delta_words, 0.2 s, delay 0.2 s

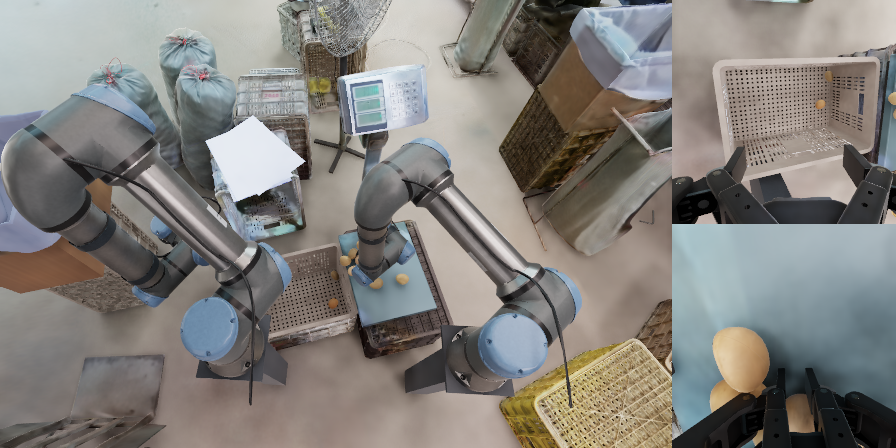R 136 1346 567, -5 100 -1, 11 -1 -99, 20. L -360 1119 461, 29 95 7, 93 -30 21, 87. Camera 1708, 1 88 47, 100 -1 0

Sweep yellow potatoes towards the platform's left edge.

R left 31 up 2 near 3 tipaway 1 ccw 1 open 1 L right 0
